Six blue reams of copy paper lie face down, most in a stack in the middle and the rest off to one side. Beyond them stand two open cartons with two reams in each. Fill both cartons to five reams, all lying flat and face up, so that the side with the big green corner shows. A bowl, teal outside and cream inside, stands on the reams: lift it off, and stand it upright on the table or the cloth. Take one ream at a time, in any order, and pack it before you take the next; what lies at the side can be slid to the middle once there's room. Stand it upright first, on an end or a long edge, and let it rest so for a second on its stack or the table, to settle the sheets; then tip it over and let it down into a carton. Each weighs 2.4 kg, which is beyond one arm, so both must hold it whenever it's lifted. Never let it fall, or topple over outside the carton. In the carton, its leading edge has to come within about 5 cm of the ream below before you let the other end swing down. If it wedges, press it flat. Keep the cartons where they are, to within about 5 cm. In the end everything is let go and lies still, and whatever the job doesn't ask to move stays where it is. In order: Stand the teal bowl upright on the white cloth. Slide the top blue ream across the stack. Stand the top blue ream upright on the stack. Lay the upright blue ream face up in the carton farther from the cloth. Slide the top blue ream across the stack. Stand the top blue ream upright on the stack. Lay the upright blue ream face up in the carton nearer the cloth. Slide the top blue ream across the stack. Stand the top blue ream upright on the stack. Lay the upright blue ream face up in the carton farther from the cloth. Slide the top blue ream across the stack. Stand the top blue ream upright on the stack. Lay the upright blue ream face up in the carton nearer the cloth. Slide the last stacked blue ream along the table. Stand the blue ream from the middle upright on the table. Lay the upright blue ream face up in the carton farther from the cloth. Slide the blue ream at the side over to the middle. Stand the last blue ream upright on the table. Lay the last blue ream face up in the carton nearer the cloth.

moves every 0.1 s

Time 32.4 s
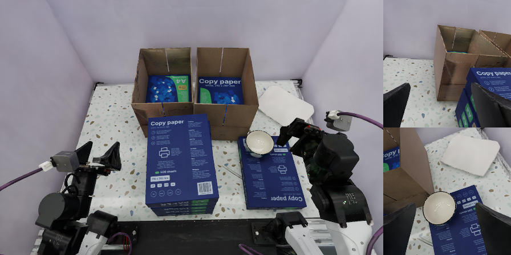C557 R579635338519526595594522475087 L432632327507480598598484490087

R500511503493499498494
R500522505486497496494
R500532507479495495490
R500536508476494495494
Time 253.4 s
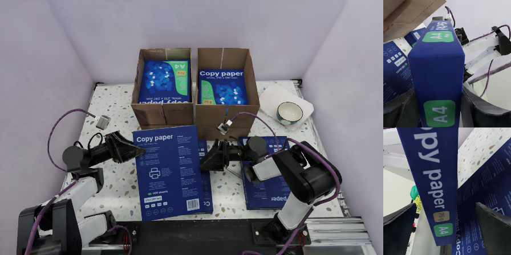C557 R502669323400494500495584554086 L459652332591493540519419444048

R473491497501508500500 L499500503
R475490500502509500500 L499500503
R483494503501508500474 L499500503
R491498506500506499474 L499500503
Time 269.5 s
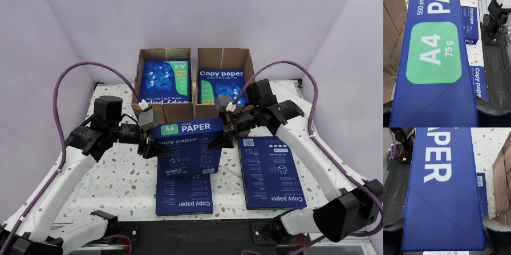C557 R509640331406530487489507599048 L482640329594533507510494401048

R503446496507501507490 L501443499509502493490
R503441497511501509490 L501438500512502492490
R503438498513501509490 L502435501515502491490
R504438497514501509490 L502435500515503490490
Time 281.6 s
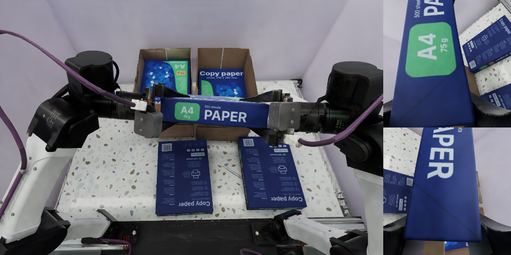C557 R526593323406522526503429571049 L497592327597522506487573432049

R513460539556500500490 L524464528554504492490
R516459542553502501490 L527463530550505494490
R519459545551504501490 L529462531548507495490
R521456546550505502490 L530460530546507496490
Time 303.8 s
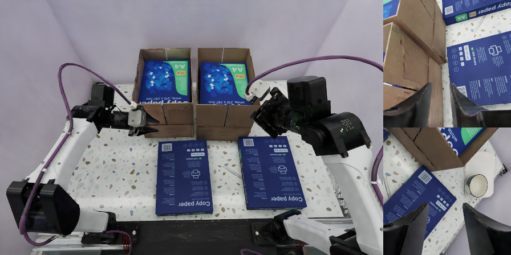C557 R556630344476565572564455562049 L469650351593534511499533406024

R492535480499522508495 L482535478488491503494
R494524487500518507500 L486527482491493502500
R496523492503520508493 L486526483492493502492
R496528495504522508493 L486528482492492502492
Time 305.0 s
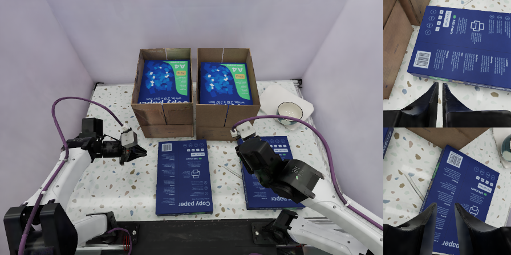C557 R548662329496562579588465531028 L455673337587542524524505403007

R499539515512527506495 L493519488495495501493
R499540516514527506495 L493518489496495500493
R500539515514525505500 L495518488496496500500
R501539514516524506495 L497514490497497500500
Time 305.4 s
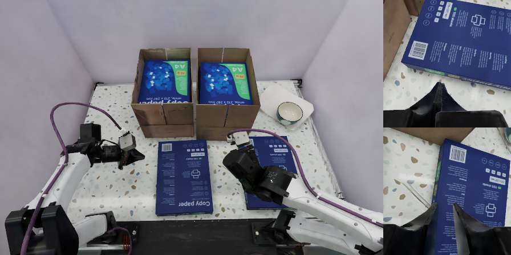C557 R546675331509556582593466512023 L453677335586543527529501404000

R500538515519524508495 L499509493
R501532513519521507500 L500507494
R501534513520520508495 L500507494
R501530513522520509500 L500507493
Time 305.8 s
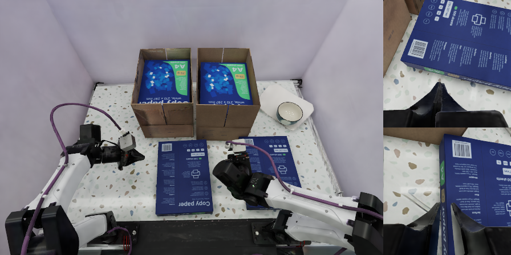C557 R545687334519547586595470495017 L453677335586543527530500405000

R502527511521518508500 L501507493
R503524510519516507500 L501506494
R503518509518514507500 L500503497
R505515508517513506500
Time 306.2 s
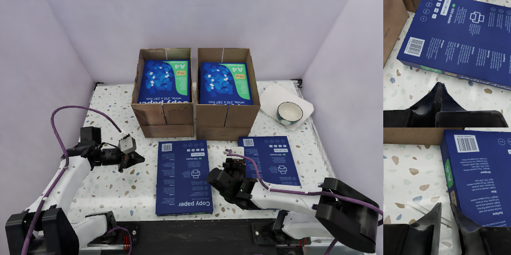C557 R543695336525538589596478482015 L453678333586544527530500405000

R506513506515511505500
R507511504513510503500
R509506503511508502500
R509506502509508501495
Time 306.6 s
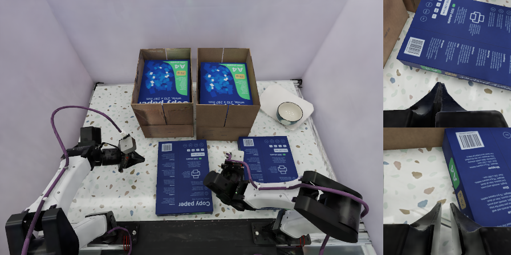C557 R542699337528533590596485476014 L453678333586544527530500405000

R510507501508507500495
R511509500508507499500
R511511499508507498500
R512509499507507498500
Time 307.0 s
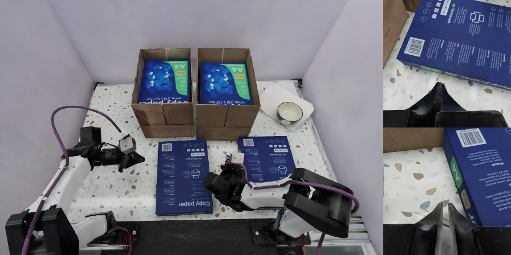C557 R541701338529530591596489473010 L453678333586544527530500405000

R512506499506506497500
R513503499505505497500
R513501498505505497500
R514502498504505496500
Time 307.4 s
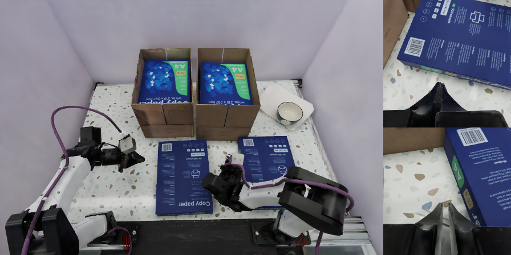C557 R541701338530529591595491471010 L453678333586544527530501405000

R514503497503505495500
R513503497503504495500
R509501498502503496500
R506500498
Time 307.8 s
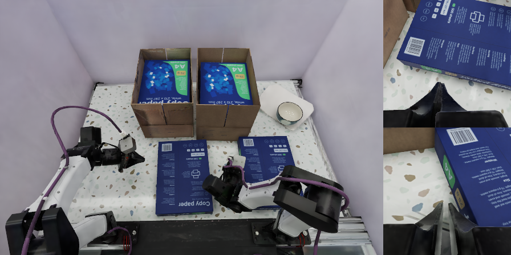C557 R544702338534525591594488467010 L453679333586544527530500405000

R501499500
hold
hold
hold
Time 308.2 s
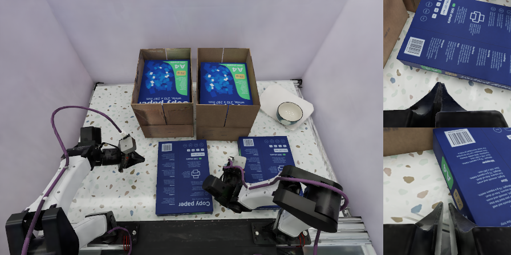C557 R544702338535524591594489467010 L453679333586544527530500405000

hold
hold
hold
hold
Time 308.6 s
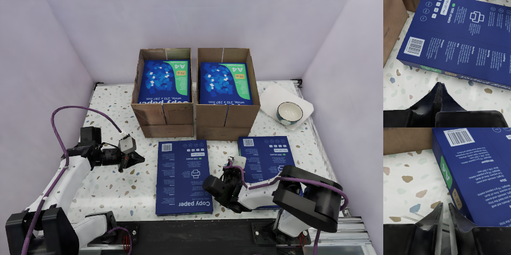C557 R545702338535524590593487467010 L453679333586544527530500405000

R498499501
R500500502
R503501503
R511501501499501498500
R519502498499502495500
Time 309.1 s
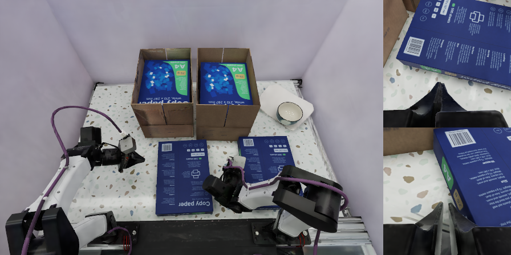C557 R545702338535524591594487467010 L453679333586544527530500405000

R526502495498503491500
R529501494498504489500
R531498493498505486500
R538497491497507482500
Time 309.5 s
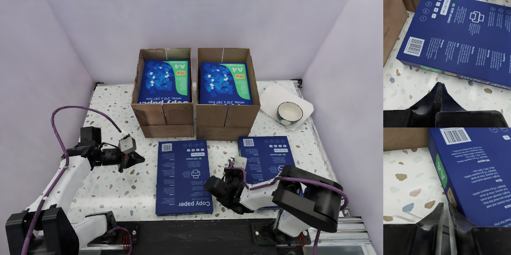C557 R547703337536524590593484467010 L453679333586544527530500405000

R546497488497508480500
R554496485497509478500
R557496484497510478500
R557496484496510478500
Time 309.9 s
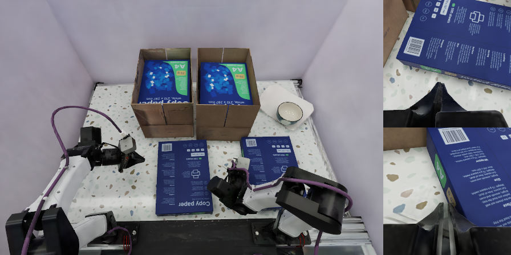C557 R551703336538523590592483465009 L453679333586544527530500405000

R554496485496510479500
R550496485496509480500
R549496484496508481500
R549496484496508481500
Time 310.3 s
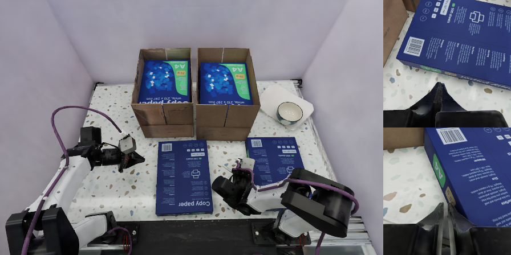C557 R556703335541522588591480463009 L453679333586544527530500405000

R549496484496509481500
R547497485496509482500
R540497487496508483500
R534497488497507485500
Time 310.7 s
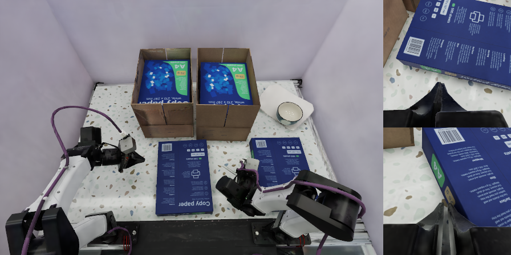C557 R560702334544522587589478460009 L453679333586544527530500405000

R518499494498504491500
R507500498499501496500
R502500500499501498500
R495500502500500500500
R490500504500499502500
R487500505501498504500
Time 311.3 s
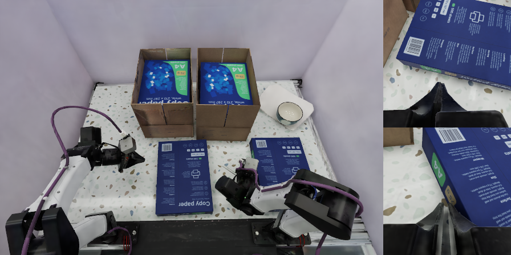C557 R560703334544522587589476461009 L453679333586544527530500405000

R484498507502497507500
R482498507502497508500
R482498508502497508500
R480499508502497508500
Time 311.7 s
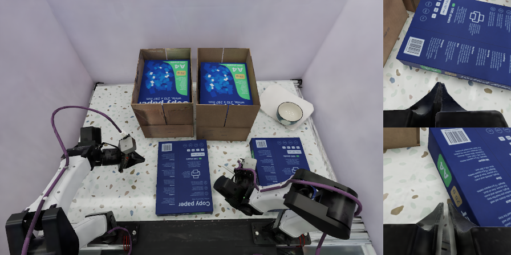C557 R558702335543522588590479462009 L453679333586544527530500405000

R481500508502497509500
R480500508501497509500
R482499507501497510500
R484499506501497509500
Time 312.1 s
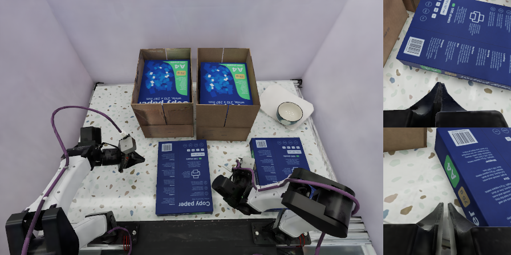C557 R555702336541522589591481463009 L453679333586544527530500405000

R487500505501498507500
R489500504501498507500
R489500504501498507500
R490500504501498507500
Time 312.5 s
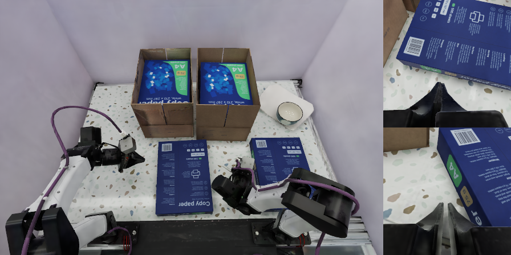C557 R554702336540523589591483463009 L453679333586544527530500405000

R491500504501499506500
R493500503500499504500
R496499502
R498500501
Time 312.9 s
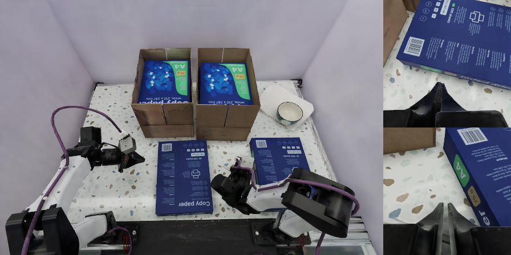C557 R552702337538525589593487464009 L453679333586544527530500405000

hold
hold
hold
R499496500495496501500 L501505500494497498514
R496494500489491503500 L502509500487494495505
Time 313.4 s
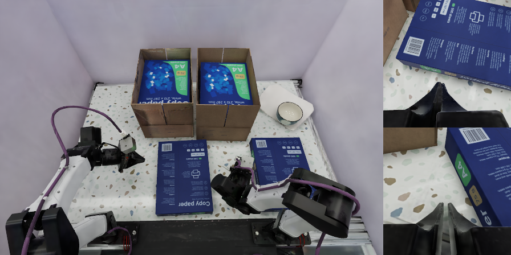C557 R551702337535526590594489466009 L453679333586544527531498405005

R495491500484487504500 L503513501482492493500
R497492498480484501500 L503515501479490491500
R499498495477480496500 L504516500478490490505
R497502494476477493500 L505515499477490489505
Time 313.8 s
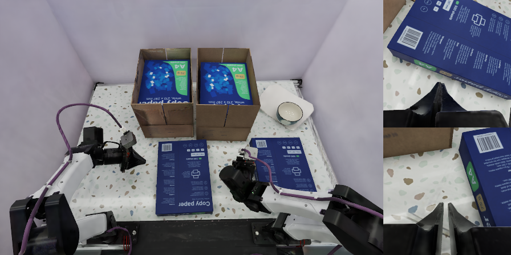C557 R548696338521540589598495479009 L453683333586544526539477411000

R496503493477475492500 L506513499478490488505
R495503493478473493500 L506513499478490488505
R494502492480472493500 L506512499478490488505
R493500492482471494500 L506512500478490488505
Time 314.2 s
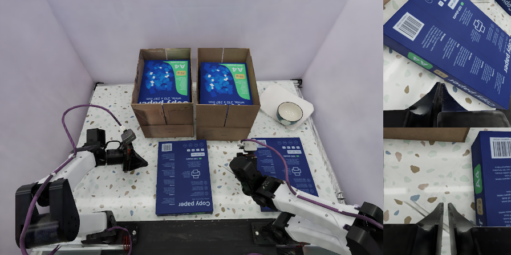C557 R547694337504554584600491500009 L454688333587542526544455423001

R491498493484470495500 L506512500478490488505
R490497493486469496500 L506511500478490488505
R489496494488468497500 L506511500478490488500
R488495493489468498500 L506510500478491488500
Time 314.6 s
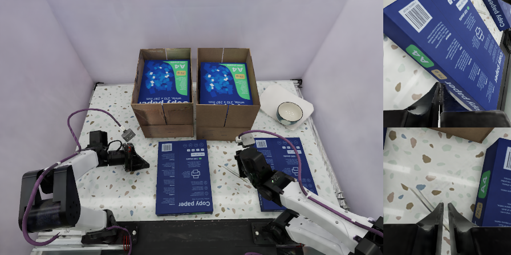C557 R545692336486564576597492524009 L455693334588540526547435440003

R487494493491467499500 L506511500478491488500
R486492494493467500500 L506510500478491488500
R486491494496466502500 L506511499478491488500
R486490494497466503500 L506510499478491488500
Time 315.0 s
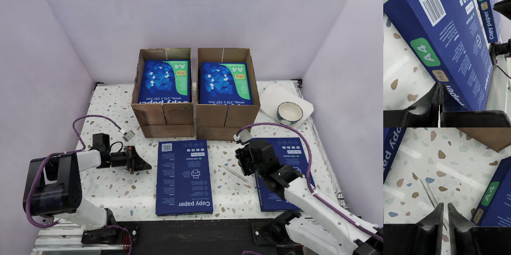C557 R544690335468568565588495548009 L456697334589537525545419461003

R485489494499466504500 L506510500478491488500
R484487494501466505500 L506510500479491488500
R484488494503466506500 L505509500479492488500
R485489494504467508500 L505509500479492488500
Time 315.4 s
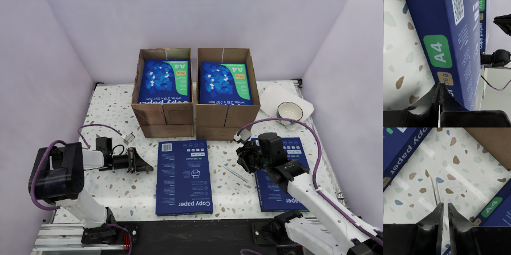C557 R542687335449567555573500568009 L457702334590535526539409485003

R485488494505468509500 L505509501479492488505
R484487494506469510500 L505508500480493489505
R485488494506475509500 L504504500485495491500
R486488494507476509496 L503499500492497493500
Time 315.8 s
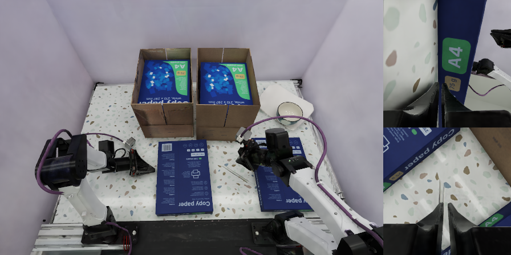C557 R539684334434561544557502582008 L458706334591532525532405506006

R488488494507477510500 L502495500497499495500
R490488496507479510500 L502496499499499497500
R489488496507480511496 L502497498
R488487495508479513500 L502497497
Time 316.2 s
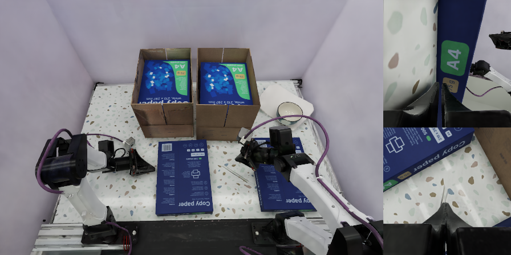C557 R538683334424554536543502590000 L458705335591531526530405508006

R489487495508481512500 L502498497
R491489496506485510500 L502498497
R493491495505489507500 L501499498
R494492495503492506500
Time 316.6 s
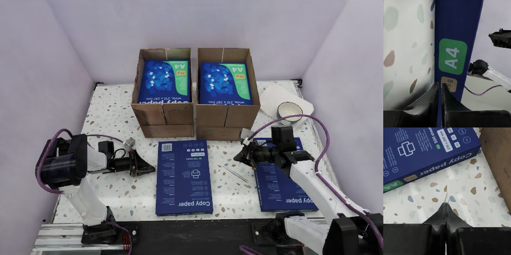C557 R536681334417547529534501594000 L458705334592529526528404508006

R496494496502494505500
R497495496501495504500
R498496497501496503500
R498498497500498502500
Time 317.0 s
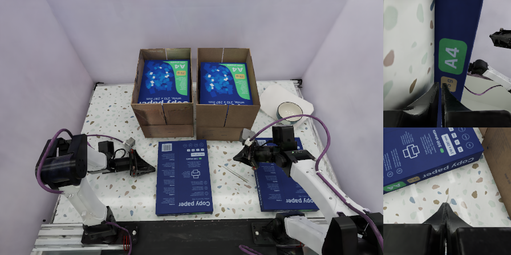C557 R536680333414544527530500595000 L458705334592529526528404508006

R499499498
hold
hold
hold
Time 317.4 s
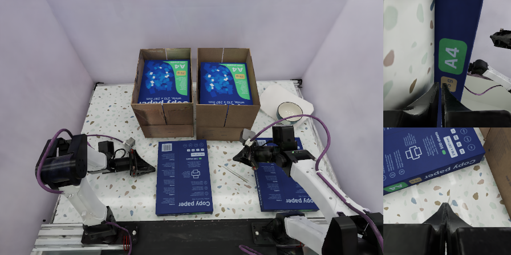C557 R535679333414543526529501596000 L458705334592529526528404508006

hold
L503499500
L506499500
L508499499
L510498499499501500500
L510497497498502499500
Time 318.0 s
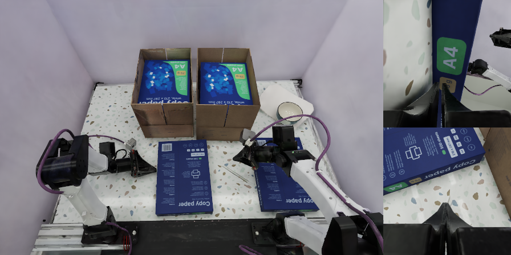C557 R535679333414543526529501596000 L460704334592528526527404508006

L508496496497502498500
L507495494497502497500
L508493491497503495500
L512491489496504494500
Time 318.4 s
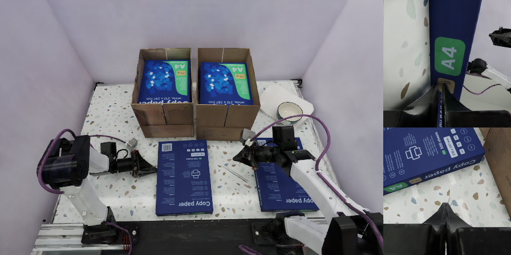C557 R535679333414543526529501596000 L461704333593528526527404508006

L516489487496506493500
L520490486496506494500
L523490486496507495500
L525492486497506496500
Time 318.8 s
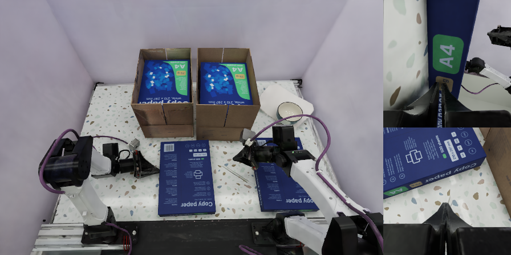C557 R535679333414543526529501596000 L464703332593526524525404509006

L524493488498506497500
L524494490500505498500
L524495493500504499500
L524497495501503499500
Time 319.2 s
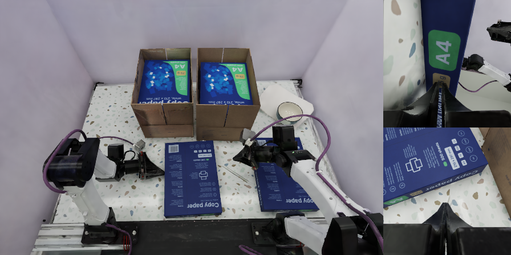C557 R536679333414544526530501595000 L469702329595525520524403509006

L523498496
L517500500501501500500
L511502502501500502500
L505505508502497504500
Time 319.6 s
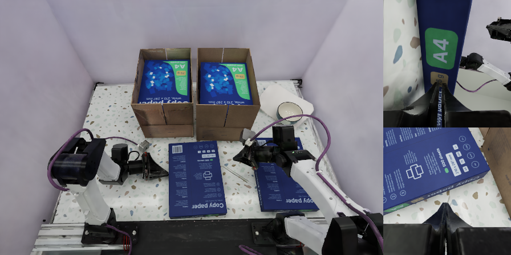C557 R536679333414544526530501595000 L473702328595524519523403509006

L502507511502495505500
L501507511502495505500
L499508513503494505500
L496508514503494506500
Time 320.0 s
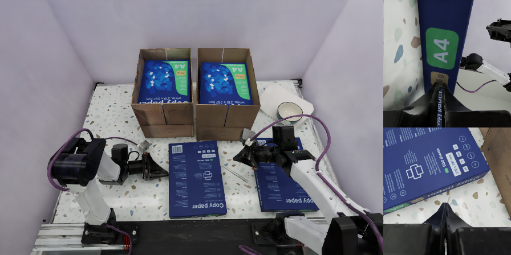C557 R536679333414544526530501595000 L473702329595524519523403510006

L494509516504493506500
L492509517504493506500
L491508516504494506500
L492507515504495505500
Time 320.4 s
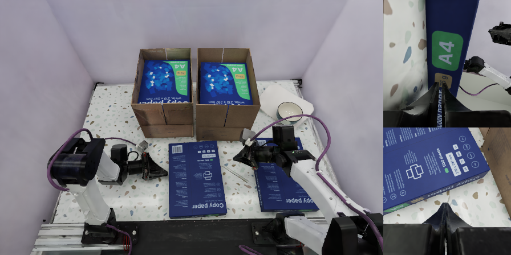C557 R536679333414544526530501595000 L472703329594526522525404510006

L494505514504496504500
L496504513503496504500
L496504513502496504500
L496504513502496504500
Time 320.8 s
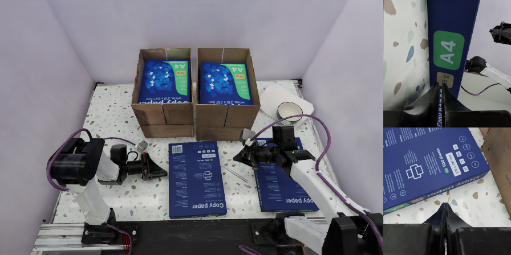C557 R536679333414544526530501595000 L471703329594527522525404509006

L497503514502496504500
L497503513502496503500
L498502511501496503500
L498502508501497502500
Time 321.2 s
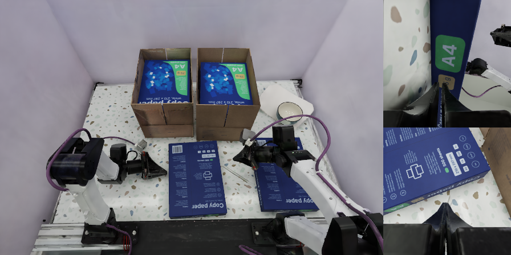C557 R536679333414544526530501595000 L471704331593528523526404508006

L498502508501497502500
L499501508501498502500
L499501506
L500500503
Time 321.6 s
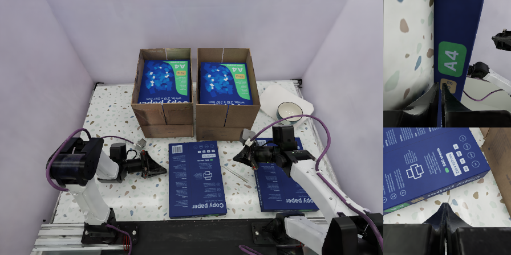C557 R536679333414544526530501595000 L470705333592530526529405509006

hold
L501499499
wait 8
R495514501500493500500 L501494497501504495500
R491529502499487501500 L500489496502507490500
